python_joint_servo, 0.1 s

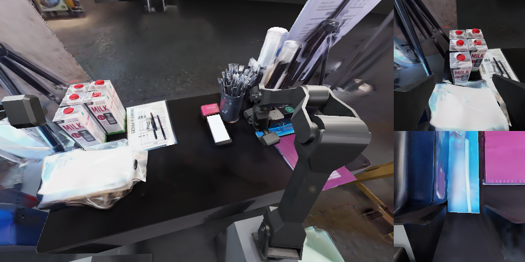R joints -16 114 76 -41 19 69, 369 -440 21, 8 -35 -93, -100 -8 -5, 58. L joints 0 69 75 -44 0 1, 352 279 296, 79 0 -62, -1 -100 -1, 86. Camera 24 -80 535, 63 -13 -77, -20 -98 0
right.servo_j([-0.271, 1.991, 1.320, -0.718, 0.329, 1.201])
right.gripper.move(0.058)
left.servo_j([-0.004, 1.205, 1.308, -0.769, 0.002, 0.010])
left.gripper.move(0.086)

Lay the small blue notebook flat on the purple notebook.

right.servo_j([-0.270, 2.000, 1.312, -0.702, 0.332, 1.204])
